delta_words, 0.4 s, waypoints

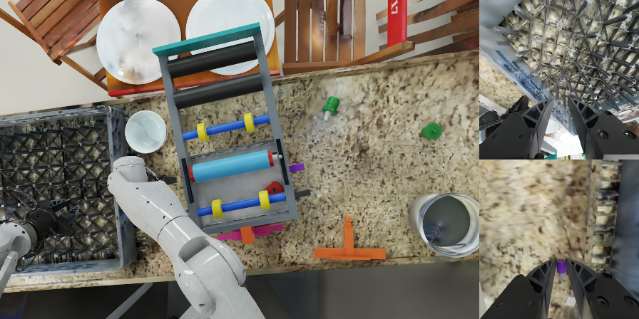R -379 1082 -71, -8 99 -10, -99 -9 -13, 16. L -571 932 -127, 13 95 28, -91 0 42, 34. Camera 1101, -12 99 0, 99 12 0

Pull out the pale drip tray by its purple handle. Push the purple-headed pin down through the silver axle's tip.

R right 1 up 22 away 2 tipaway 0 open 18 L right 0 tipaway 0 close 1
